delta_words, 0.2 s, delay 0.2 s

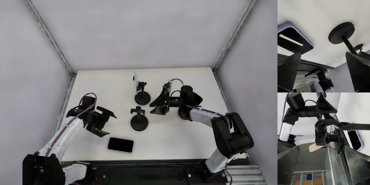R 55 701 384, -99 9 9, 10 99 10, 90. L -181 789 327, 28 92 26, 41 -37 84, 91. Camera 904, -2 82 57, 100 2 0

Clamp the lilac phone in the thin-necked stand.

R right 5 up 7 away 8 tipaway 1 cw 1 open 1 L left 9 down 29 near 69 tipnear 21 ccw 14 open 1
